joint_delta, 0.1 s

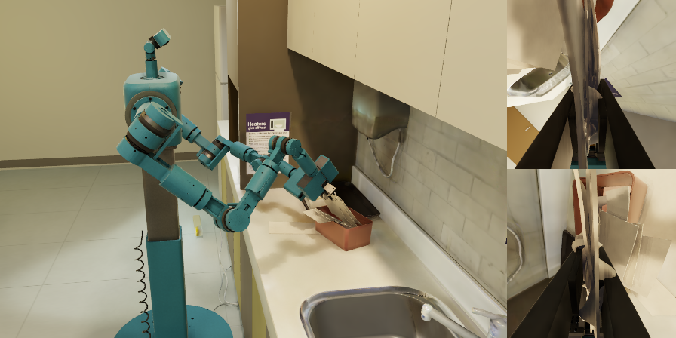R joints 140 -88 62 90 25 -90 -78, 627 -254 208, 57 34 -75, -70 -28 -66, 9. L joints 39 111 -24 -43 -32 9 -145, 623 -192 185, 53 -82 -22, 70 28 65, 9. Camera 125 -1769 884, 13 93 -34, 99 -14 0

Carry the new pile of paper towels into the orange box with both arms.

R496499499498497504499491 L498500508508491491501491
